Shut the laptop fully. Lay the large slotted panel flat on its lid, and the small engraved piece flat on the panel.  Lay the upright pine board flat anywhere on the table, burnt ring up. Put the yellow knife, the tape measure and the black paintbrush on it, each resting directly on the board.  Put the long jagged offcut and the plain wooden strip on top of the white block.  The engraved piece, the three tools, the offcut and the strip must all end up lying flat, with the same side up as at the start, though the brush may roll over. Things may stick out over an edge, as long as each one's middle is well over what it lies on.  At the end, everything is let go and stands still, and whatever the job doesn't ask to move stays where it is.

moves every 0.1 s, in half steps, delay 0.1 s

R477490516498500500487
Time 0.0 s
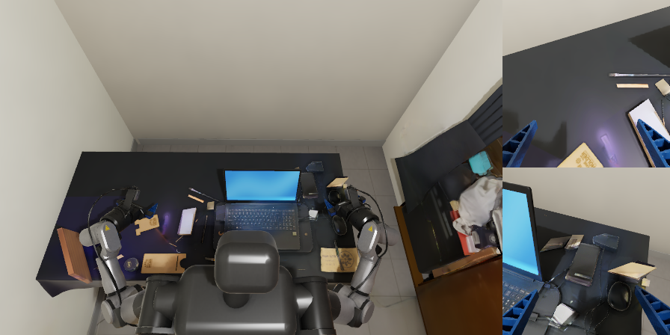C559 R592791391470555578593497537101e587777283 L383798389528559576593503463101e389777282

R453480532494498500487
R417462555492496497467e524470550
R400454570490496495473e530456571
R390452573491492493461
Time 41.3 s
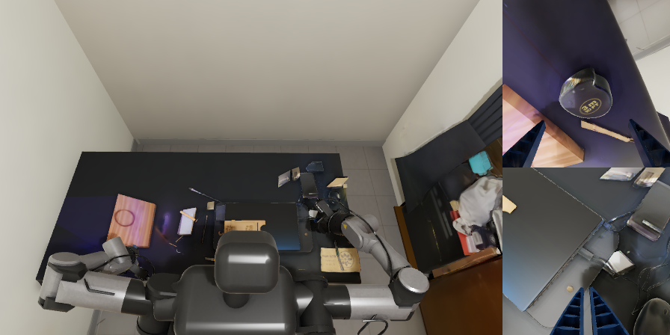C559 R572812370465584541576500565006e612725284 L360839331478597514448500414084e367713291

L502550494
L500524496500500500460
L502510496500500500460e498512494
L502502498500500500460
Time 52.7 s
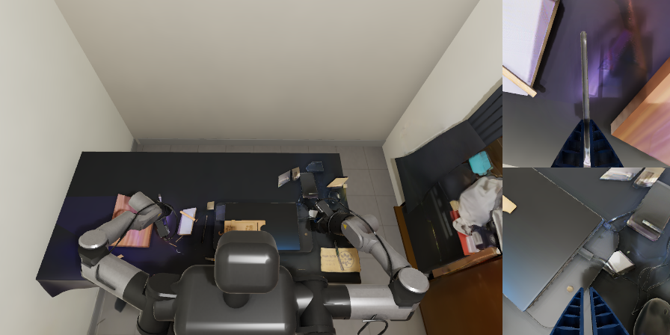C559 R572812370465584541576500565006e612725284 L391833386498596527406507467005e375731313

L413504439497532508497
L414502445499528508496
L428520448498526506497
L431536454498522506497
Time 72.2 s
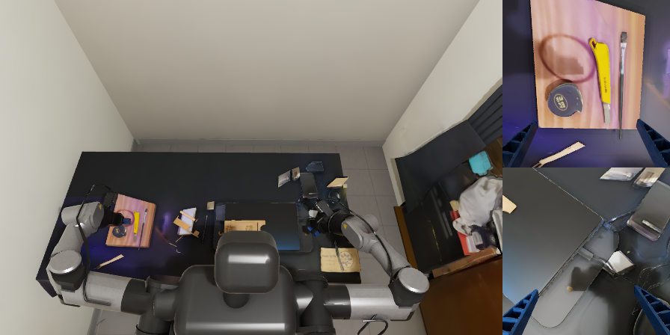C559 R572812370465584541576500565101e612725284 L351815368500597526600500501100e367720295

hold
hold
hold
hold
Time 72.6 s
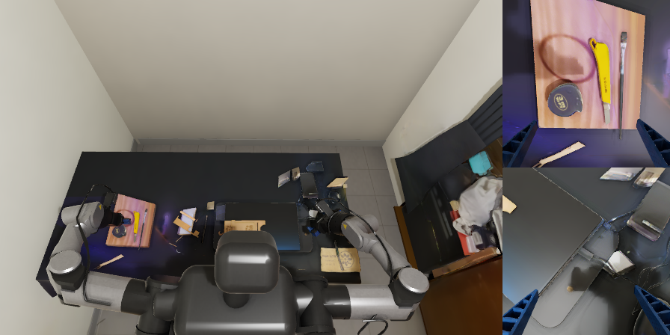C559 R572812370465584541576500565101e612725284 L350815368500597526600500501100e367720295

hold
hold
hold
hold
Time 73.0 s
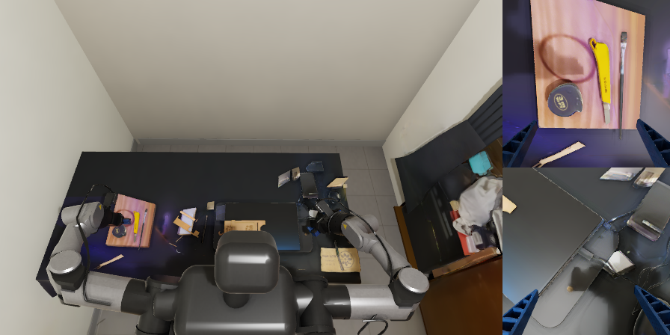C559 R572812370465584541576500565101e612725284 L350815368500597526600500501100e367720295

done
